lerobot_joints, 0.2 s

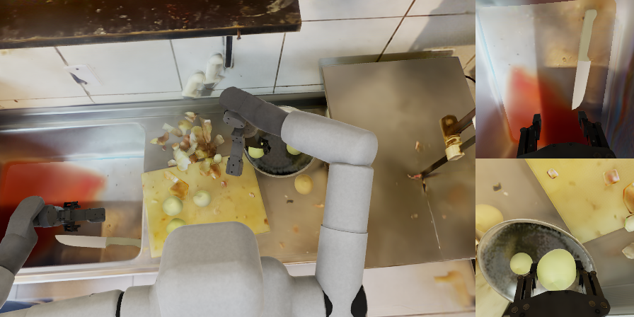R joints 110 11 -131 -74 19 -18 72, 451 -118 401, -4 -23 -97, 35 91 -23, 53. L joints -75 98 107 -106 2 10 -48, 299 477 283, 20 0 -98, -98 0 -20, 55. Camera 12 -29 1476, 36 -2 -93, -6 -100 0
{"right_j1.pos": 110.0, "right_j2.pos": 10.8, "right_j3.pos": -130.9, "right_j4.pos": -74.3, "right_j5.pos": 18.9, "right_j6.pos": -17.5, "right_j7.pos": 71.9, "right_grip.pos": 74, "left_j1.pos": -75.2, "left_j2.pos": 97.6, "left_j3.pos": 106.7, "left_j4.pos": -106.3, "left_j5.pos": 1.9, "left_j6.pos": 9.7, "left_j7.pos": -47.5, "left_grip.pos": 76}

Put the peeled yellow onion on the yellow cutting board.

{"right_j1.pos": 112.0, "right_j2.pos": 9.7, "right_j3.pos": -130.8, "right_j4.pos": -79.8, "right_j5.pos": 21.8, "right_j6.pos": -10.8, "right_j7.pos": 70.8, "right_grip.pos": 18, "left_j1.pos": -75.2, "left_j2.pos": 97.6, "left_j3.pos": 106.7, "left_j4.pos": -106.3, "left_j5.pos": 1.9, "left_j6.pos": 9.7, "left_j7.pos": -47.5, "left_grip.pos": 76}
